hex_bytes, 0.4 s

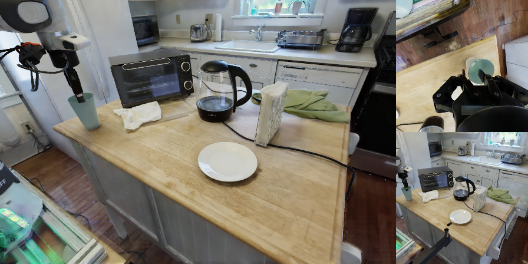R -437 254 647, -7 99 8, -58 -11 81, 45. Camera 398, -2 55 84, 100 4 0

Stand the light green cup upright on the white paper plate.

7F87F08888048067F47DF
